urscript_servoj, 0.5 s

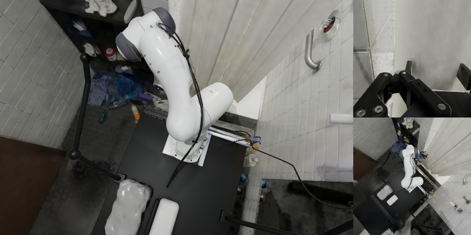R joints 57 65 -13 -117 -122 104 7, 550 217 378, 99 -14 -8, -14 -99 0, 66. Camera -220 14 1390, 29 9 -95, 31 -95 0
servoj([0.9922, 1.1425, -0.2247, -2.0474, -2.1265, 1.8230, 0.1165])
rq_move(53)

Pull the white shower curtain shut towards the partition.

servoj([0.9975, 1.1324, -0.2320, -2.0555, -2.1251, 1.7998, 0.1143])
rq_move(158)
